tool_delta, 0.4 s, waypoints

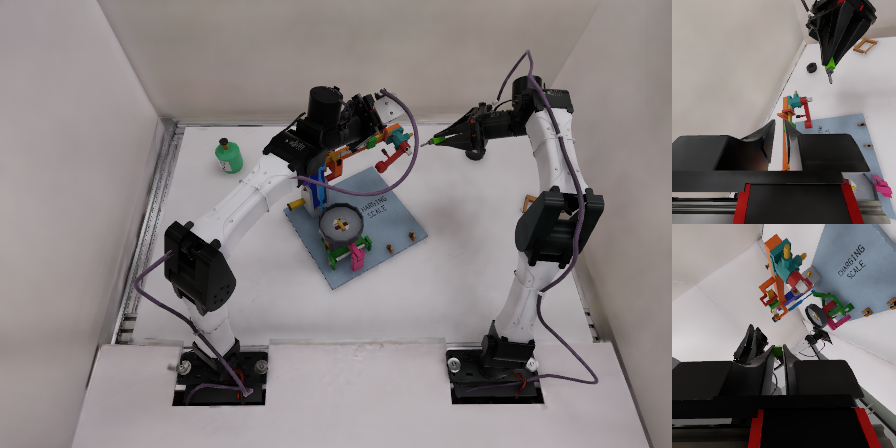R 225 664 604, -86 45 25, 27 81 -52, 12. L 74 619 608, 74 28 62, 46 47 -76, 18. Camera 950, -1 87 50, 100 1 0

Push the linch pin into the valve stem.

R464495500485511463488 L458464528503490467501
